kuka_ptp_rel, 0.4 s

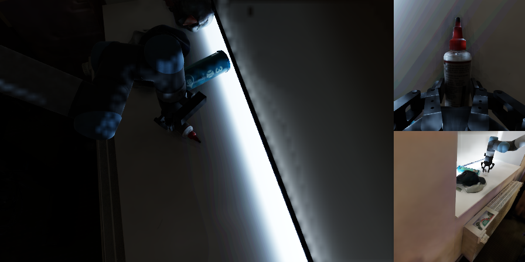R joints -193 -42 72 -122 -90 33, 771 -40 33, 2 -1 -100, -72 -69 -1, 37. Camera 807 -416 702, 3 45 -89, 100 -6 0

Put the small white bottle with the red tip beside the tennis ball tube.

PTP_REL {A1 0.03, A2 -0.05, A3 0.00, A4 0.03, A5 0.00, A6 0.05}
GRIP(77.1)
